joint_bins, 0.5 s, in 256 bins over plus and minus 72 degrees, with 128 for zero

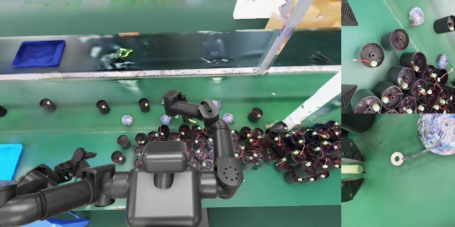R joints -79 -9 103 -66 -17 87 66, 483 -150 19, -13 -32 -94, 92 -40 1, 29. L joints -27 149 -91 -144 55 -21 -20, 167 353 174, 41 -40 -82, -69 -72 0, 97. Camera -101 -36 1227, 46 1 -89, -2 -100 -2

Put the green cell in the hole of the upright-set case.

128 128 128 128 128 128 128 7 128 128 128 128 128 128 128 233
